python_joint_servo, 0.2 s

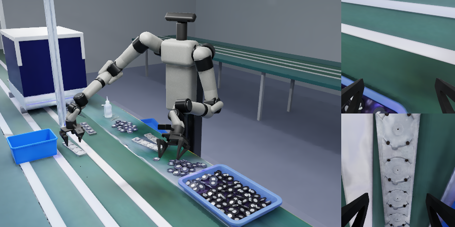R joints -24 44 -27 -70 -30 15 -67, 509 -401 43, -1 0 -100, 96 -28 -1, 72. L joints 3 17 3 -120 3 66 -3, 590 282 185, 73 13 -67, -2 -98 -20, 89. Torso joints 680. Base. Camera 1628 961 825, -79 -51 -34, -54 84 0
right.servo_j([-0.415, 0.775, -0.475, -1.215, -0.525, 0.256, -1.173])
right.gripper.move(0.072)
left.servo_j([0.054, 0.302, 0.055, -2.101, 0.045, 1.150, -0.046])
left.gripper.move(0.089)
torso.move(0.680)
base.move(0.000, 0.000, 0.000)

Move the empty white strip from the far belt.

right.servo_j([-0.415, 0.745, -0.462, -1.171, -0.548, 0.233, -1.165])
right.gripper.move(0.074)
